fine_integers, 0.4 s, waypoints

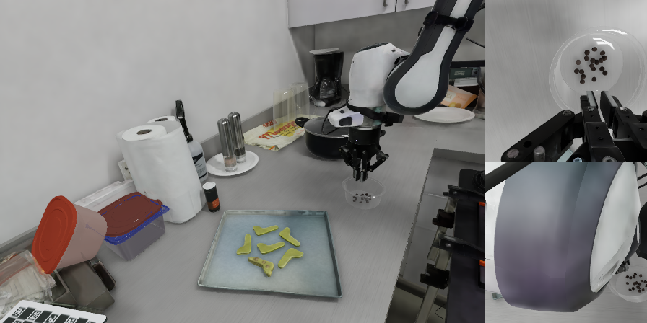R 407 -56 87, -1 0 -100, -99 16 1, 12. Camera 251 594 488, 60 -66 -45, -77 -62 -13
40702,-5562,8725,20344,-23868,-67,1250

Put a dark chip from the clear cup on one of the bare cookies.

39879,-5287,4195,20410,-23829,-47,1221
